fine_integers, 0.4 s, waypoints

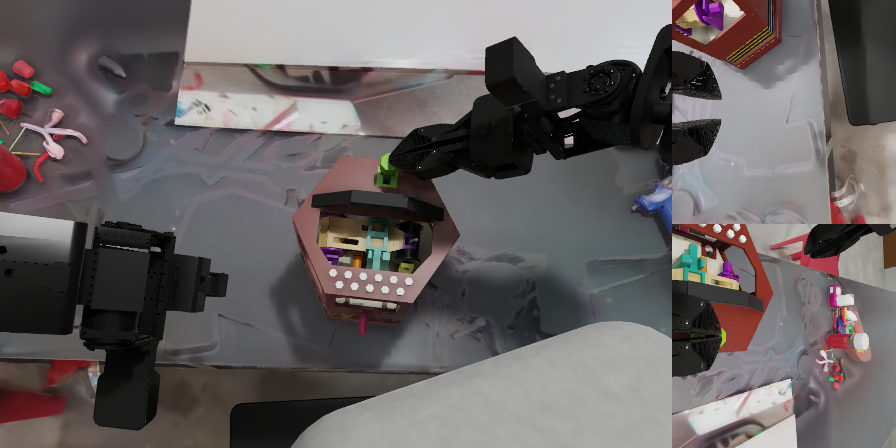R 444 -35 266, 12 76 -64, 99 -16 0, 0. L 310 214 224, 20 -5 -98, 17 99 -1, 18. Camera 151 56 914, 31 -2 -95, -5 -100 0
44412,-3473,26624,-18558,-15748,-8636,0,30994,21403,22421,2522,29258,-418,1804

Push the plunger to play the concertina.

44679,-3286,24428,-18507,-15752,-8751,0,30996,21398,22426,2517,29261,-420,1777
